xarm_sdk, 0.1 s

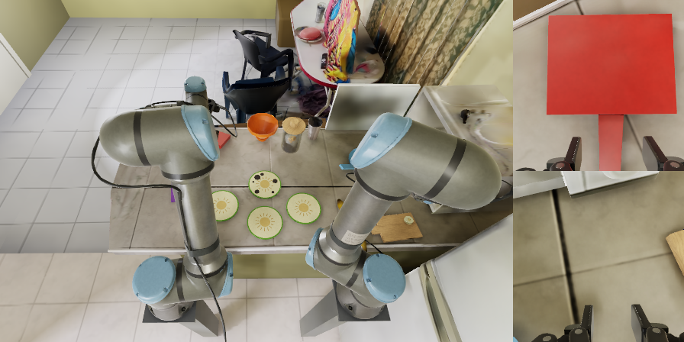R 384 -499 50, -8 -39 -92, -98 19 0, 37. L 610 250 61, 1 0 -100, -40 -92 0, 56. Camera -191 47 997, 57 -2 -82, -1 -100 1
right.set_servo_cartesian([384.4, -498.8, 49.7, 179.9, -23.4, -100.9])
right.set_gripper_position(356)
left.set_servo_cartesian([609.8, 250.4, 60.7, -179.9, -0.4, -23.3])
left.set_gripper_position(541)

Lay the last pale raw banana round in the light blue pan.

right.set_servo_cartesian([362.8, -502.9, 50.2, 180.2, -25.2, -101.7])
left.set_servo_cartesian([609.9, 250.4, 60.8, -179.9, -0.4, -23.3])
left.set_gripper_position(546)
